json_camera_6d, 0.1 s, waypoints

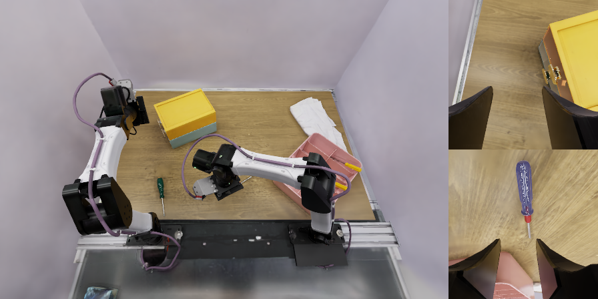R 32 135 799, -1 50 87, -47 -77 44, 43. L -346 -130 820, -16 -40 90, 98 -16 10, 60. Camera 854, 0 -50 -87
{"right": {"position": [0.032, 0.135, 0.799], "rotation": [-0.883, 0.404, -0.238, -0.469, -0.767, 0.437], "gripper": 0.043}, "left": {"position": [-0.346, -0.130, 0.820], "rotation": [-0.107, -0.903, -0.416, 0.982, -0.162, 0.099], "gripper": 0.060}}

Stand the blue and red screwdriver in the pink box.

{"right": {"position": [0.015, 0.140, 0.810], "rotation": [-0.854, 0.449, -0.261, -0.520, -0.740, 0.427], "gripper": 0.044}, "left": {"position": [-0.345, -0.130, 0.820], "rotation": [-0.110, -0.901, -0.419, 0.982, -0.164, 0.095], "gripper": 0.060}}
